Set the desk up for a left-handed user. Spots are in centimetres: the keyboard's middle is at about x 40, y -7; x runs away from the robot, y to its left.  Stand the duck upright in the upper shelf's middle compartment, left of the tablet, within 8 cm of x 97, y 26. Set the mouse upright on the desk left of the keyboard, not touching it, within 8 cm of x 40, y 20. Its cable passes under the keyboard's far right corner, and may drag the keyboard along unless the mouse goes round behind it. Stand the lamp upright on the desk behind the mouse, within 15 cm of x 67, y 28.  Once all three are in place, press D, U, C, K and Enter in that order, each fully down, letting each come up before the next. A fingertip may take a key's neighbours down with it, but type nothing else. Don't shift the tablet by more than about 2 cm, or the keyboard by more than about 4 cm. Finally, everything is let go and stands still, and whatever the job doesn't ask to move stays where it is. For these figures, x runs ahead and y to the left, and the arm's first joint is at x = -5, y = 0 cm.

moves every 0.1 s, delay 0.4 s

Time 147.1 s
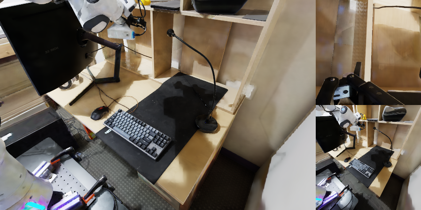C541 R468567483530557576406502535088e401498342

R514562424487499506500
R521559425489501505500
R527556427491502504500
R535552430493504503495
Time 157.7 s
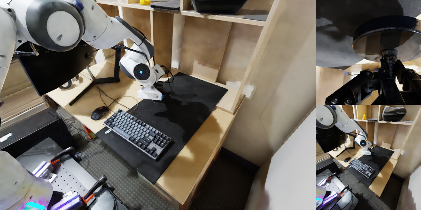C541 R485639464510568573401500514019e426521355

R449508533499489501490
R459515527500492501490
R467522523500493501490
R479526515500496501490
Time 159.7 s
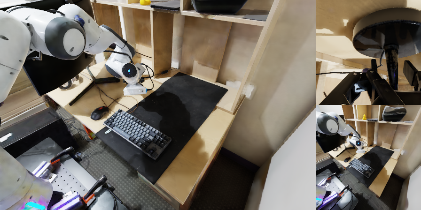C541 R455650485493567574400500490056e419532366

R498499498
R499499498
R499499498
R500499497
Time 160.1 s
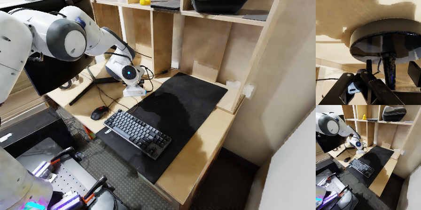C541 R454653484492568573400499490060e420533367

R500498498
R500498498
R500497499
R499497499
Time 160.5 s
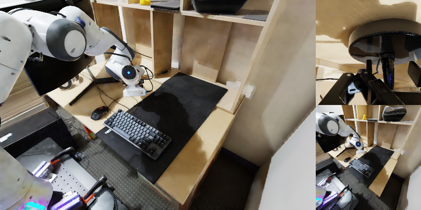C541 R453653484492568573401500489060e419533367

R499497499
R499498499
hold
hold
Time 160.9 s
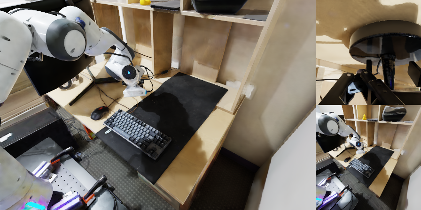C541 R454653484492568572401500489060e419533367

hold
hold
hold
R501492492
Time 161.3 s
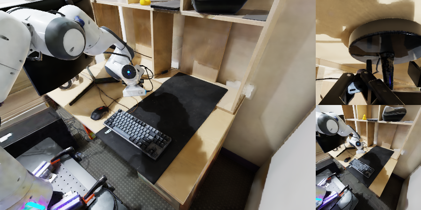C541 R453652484492569572401500489060e419532366

R502483483
R503470464498502500500
R504458449496503501500
R502460443491505503494
R499466442488507504494
R495477448485508504492
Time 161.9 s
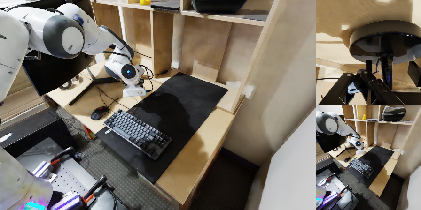C541 R454650481492570571401500490060e418528364

R492486455484508504500
R492492460484508503493
R493495464485509503500
R494495466485509503493
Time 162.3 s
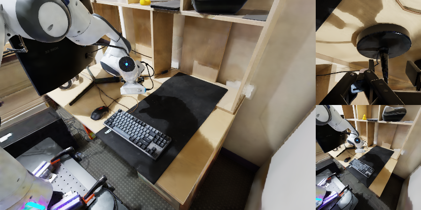C541 R456640466494576565400496495053e416516357

R495494466485509503500
R495493465484509503493
R494491464484509504495
R494490461482510505491
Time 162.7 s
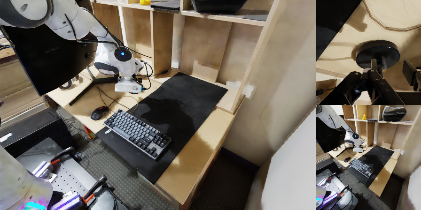C541 R454638455495585552400491504045e410508353

R493489459481511506494
R493488454478512506489
R493488450476513506493
R493487447475514507488
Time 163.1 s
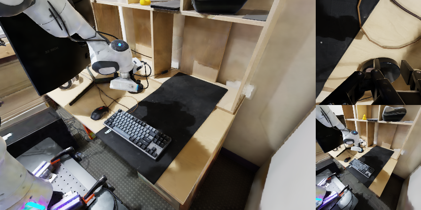C541 R453637444496593536402489516036e404504350

R493487446474514507492
R493488446473514507484
R494490447473514507489
R493495449473514507486
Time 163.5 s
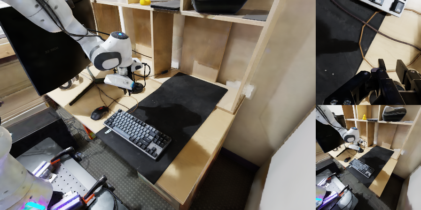C541 R452635428492599512406489531023e399500346

R494501451473513507494
R493514456475511507500
R494527461476508507500
R498537476483504505500
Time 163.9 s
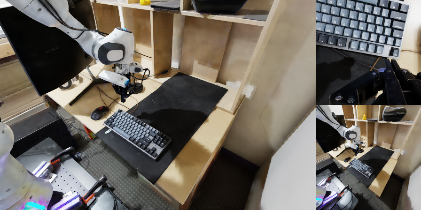C541 R448632407483597485413492549005e398498343

R502541489488501503500
R505539502494500502500
R505534511497499502500
R505524518
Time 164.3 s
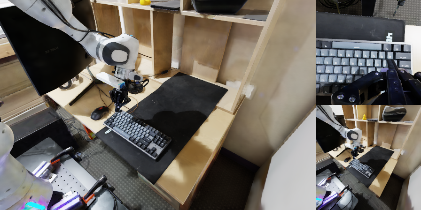C541 R444635390472589465420498560000e399499346

R505516521
R504511521503500501500
R503508521504500501500
R503508520504500502500
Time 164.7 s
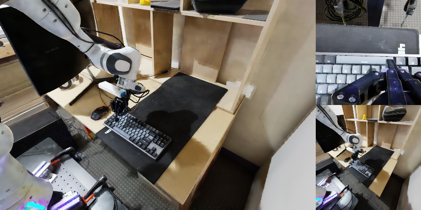C541 R444644386471586457420503559000e400504351

R503508520504500502500
R504508517503500501500
R504507511
R503506506
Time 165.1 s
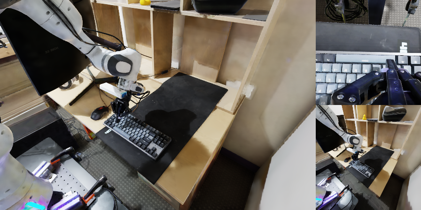C541 R444645387471586457420503560000e400506353

R501503502
hold
hold
R500498499
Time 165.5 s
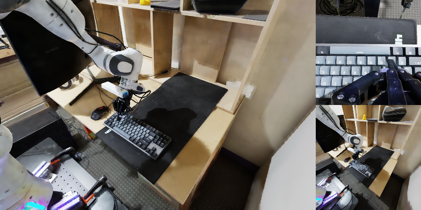C541 R445647391470586459420501560000e401507355

R499498499
R499498499
R499498499
R499498499
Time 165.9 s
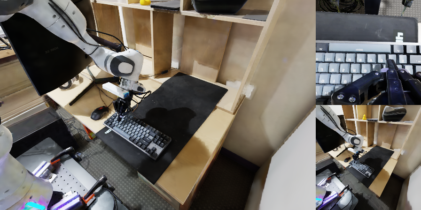C541 R445647391470586459420501559000e402508356

R499498499
R499498499
R499498499
R499503499
R500509499
R500512499
R499514499
R499515499
R500516499
R500515498
R500515498
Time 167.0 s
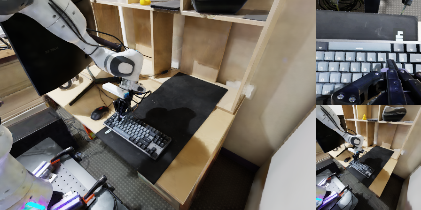C541 R445648392471587460420500560000e402508356

R500514499
R500513499
R500511499
R501510500
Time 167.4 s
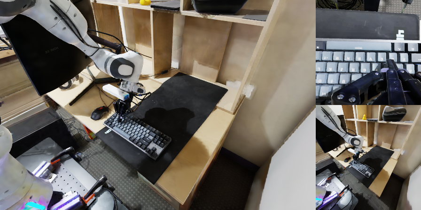C541 R445650391471587460420500560000e402509356

R501509500
R501509500
R501508500
R501506500
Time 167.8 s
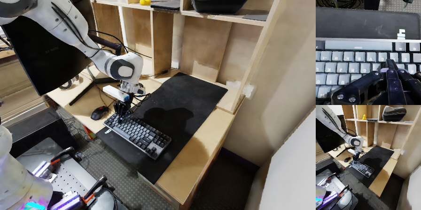C541 R445651391471587460420500560000e402510357

R501506500
R501506500
R501506500
R501506500
R501506500
R501506500
R501505500
R501506500
R501506500
R500495499
R499485498
R504477497
R508469496
R524470488
R539473481
R547484475
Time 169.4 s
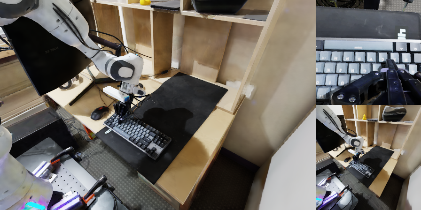C541 R445652391470587460420500560000e403510357

R550494473
R535497480497499501500
R521497488496498500500
R509496495496497500500
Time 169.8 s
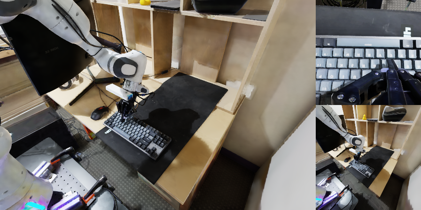C541 R453648389471588462420499560000e405509355

R502494499496497500500
R501492499496497500500
R501491498496498500500
R502496498497498499500
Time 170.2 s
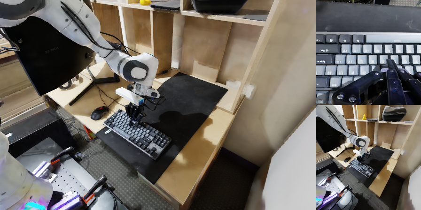C541 R462649384469588463421498561000e410510355

R502503498
R501508498
R501511497
R502511498
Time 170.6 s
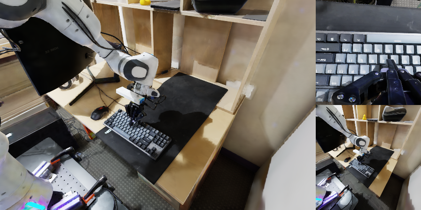C541 R462648384470587461419499559000e410511356

R502510500
R502509502
R502509503
R502509503
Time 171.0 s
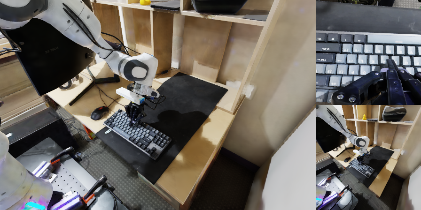C541 R461650383470586459419500559000e410512356

R502509503
R502508503
R502507503
R502506503
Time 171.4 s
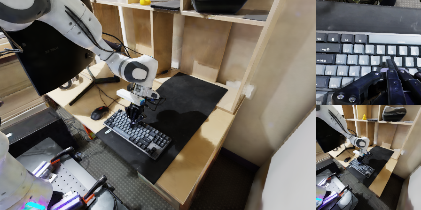C541 R462651383470586458419500558000e410513357

R502506503
R502506503
R502506503
R502506503
R502506503
R502506503
R502506503
R501506503
R501506502
R501506502
R501496501
R500485500
R496477502
R492470502
R474472503
R457477502
R444489499
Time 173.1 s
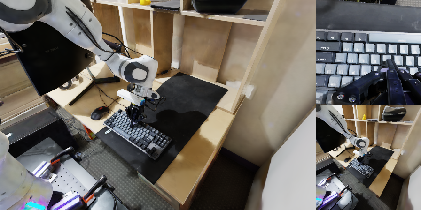C541 R462651384471586458419500558000e409513357

R438499497
R454501495
R471498493
R485493492
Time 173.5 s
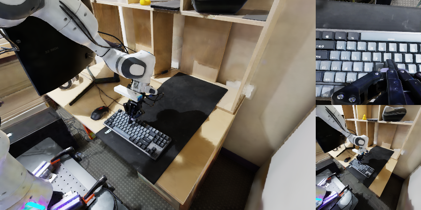C541 R456647387471587460419500558000e407510356

R492490492501503501500
R493489493501503501500
R493489493501503501500
R494494494501503501500
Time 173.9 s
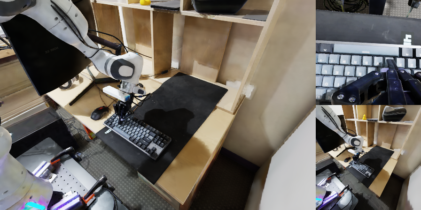C541 R446650388472586458418501557000e403508355

R495501496
R497507498
R498511500
R498512501
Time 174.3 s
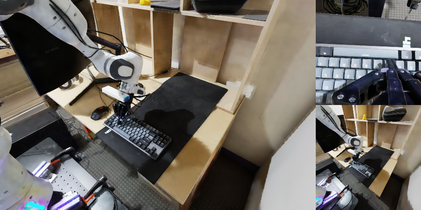C541 R445649387471586459419501558000e403507354

R499513502
R499513503
R500514503
R500515503
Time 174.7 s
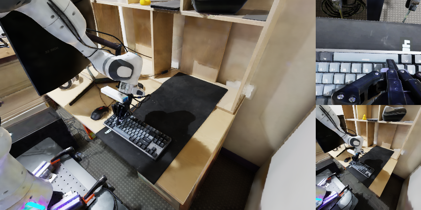C541 R445649385470587460420500559000e403506353

R501515503
R501514503
R501512503
R501511503
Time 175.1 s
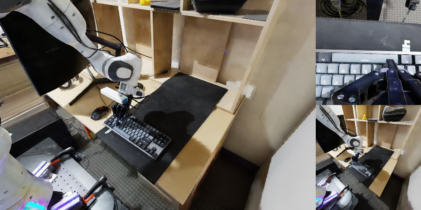C541 R444650385470587460420500560000e403506353

R501510504
R501509504
R502507504
R503505504
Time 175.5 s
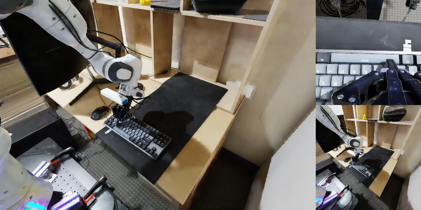C541 R444651385470587460420500560000e403507354

R503505504
R503505504
R503505504
R503505504
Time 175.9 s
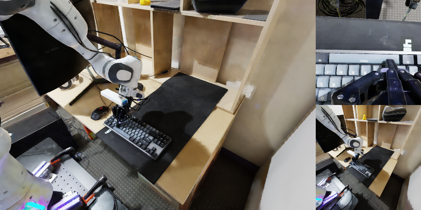C541 R444652385470587460420500560000e404507354

R503505504
R503505504
R503505504
R503505504
R503505504
R501495502
R500485500
R506477499
R511469497
R530470487
R547474478
R557486472
R560497469
R543501477498497501500
R525501485497497501500
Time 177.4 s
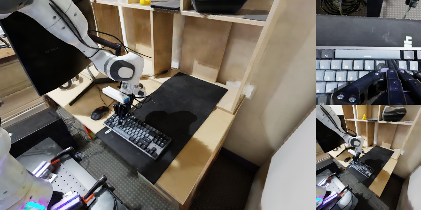C541 R450648385471587461421500561000e406507353

R510499493496496501500
R503496498496495500500
R501493499497496500500
R501492498497496501500
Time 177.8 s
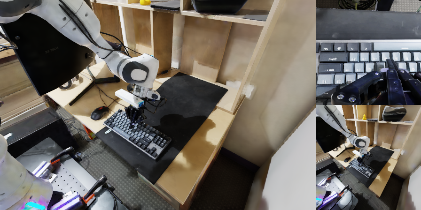C541 R464649378469588463422499563000e411508352

R501497497498497501500
R502503496
R502508496
R502511496
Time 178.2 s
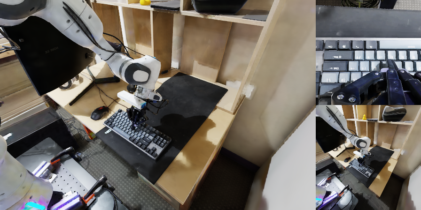C541 R464649378470587461421500561000e412509353

R502511498
R503511499
R503510501
R502509502
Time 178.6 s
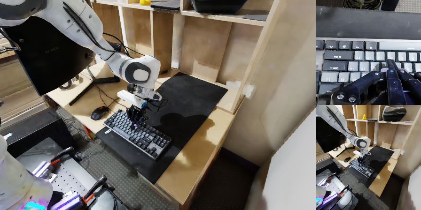C541 R464650378470586460420500560000e412510353

R502509502
R502509502
R502508503
R502508503
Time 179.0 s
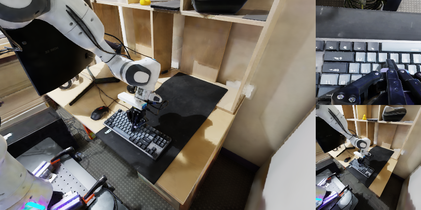C541 R464651377470586458419500559000e412511355

R502507503
R502506503
R502506503
R502506503
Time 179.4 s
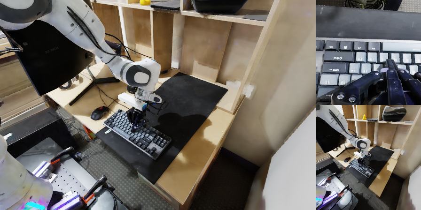C541 R464652377470585458419501559000e412512355

R502506503
R502506503
R502506503
R502506503
R502506503
R502506503
R502506503
R500496501
R499485499
R503477497
R508470494
R524472480
R537477467
R545489459
R547499457
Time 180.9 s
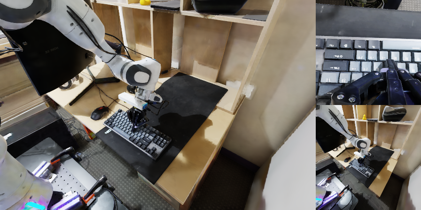C541 R466650378470586459419500559000e413511354

R532501469
R518502482
R506500494497498500500
R500497500497498500500
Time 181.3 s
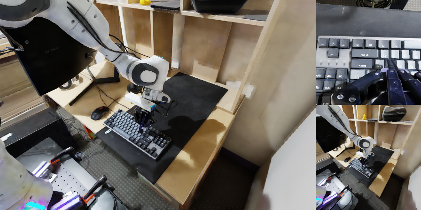C541 R478647369470588462420499560000e416510351

R499496500497498500500
R499495499
R499499498
R499504497
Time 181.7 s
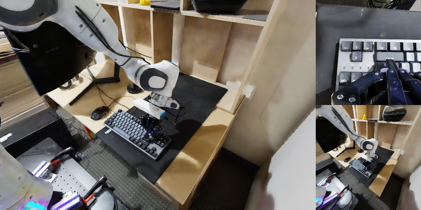C541 R482649365470587462420499560000e420512351

R499507497
R499510497
R500510498
R500509500
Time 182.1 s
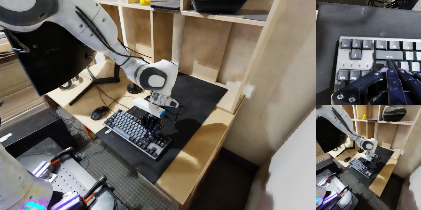C541 R483649365471587460419499559000e420513351

R501508501
R501507502
R501507502
R501508502
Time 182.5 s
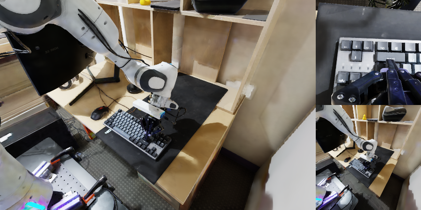C541 R482651364470586459419500558000e421514352

R501507502
R501507502
R501507502
R501507502
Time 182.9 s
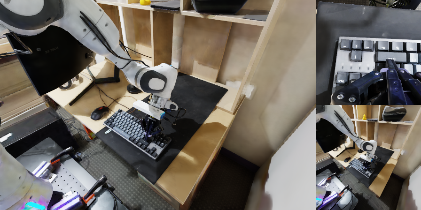C541 R482652364470586458418500558000e421515353

R501506502
R501506502
R501506502
R501506502
R501506502
R501506502
R501506502
R501506502
R501506502
R500495501
R499483500
R502469496502502498514
R504455491503502498507
R513441477506502496540
R518433465508502495532
R520432455510501495540
R519435452512500495540
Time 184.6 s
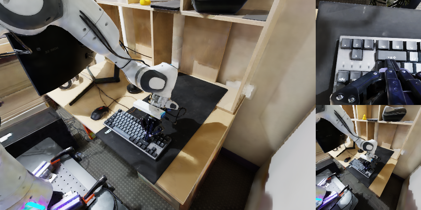C541 R484650364472587459418501558012e420512351

R512448460511499496540
R505461469510499497540
R495477482507498498540
R490489491505498499534
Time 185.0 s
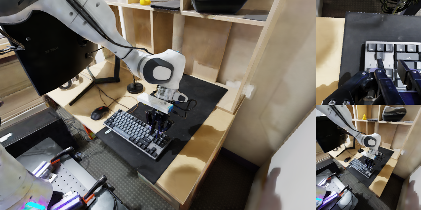C541 R495632355477591464420503559037e419504342

R488496495503498500525
R489499496502498501516
R490498496502498501507
R491498497502498500500
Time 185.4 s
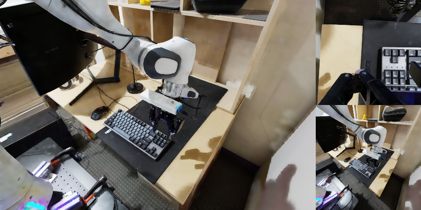C541 R499623348480594471420502560073e417498332

R492497498
R493496499
R495496499
R498497499
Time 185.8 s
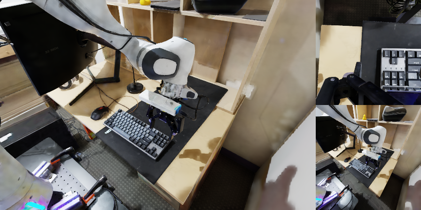C541 R498624348480594471420501560089e416497331

hold
R502501499
R502502499
R502502499
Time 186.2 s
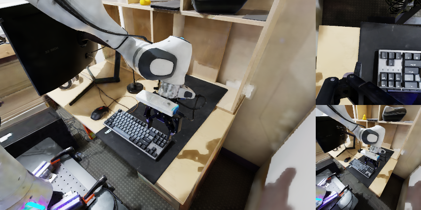C541 R496623348480594473419500559089e415495329

R502502500
R502501500
R502502500
R502502500
R502502500
R502501500
R502501500
R502500500
R502500501
R502499501
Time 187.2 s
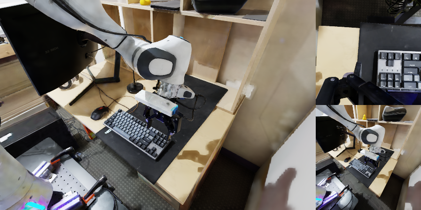C541 R496623347480594473419500559089e414495328

R502499501
R502499501
hold
hold
hold
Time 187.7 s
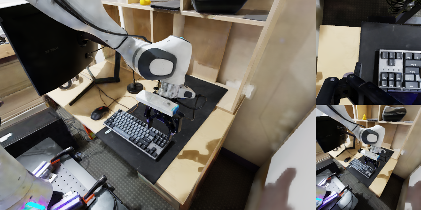C541 R496623347481594472419501559089e415495329

done
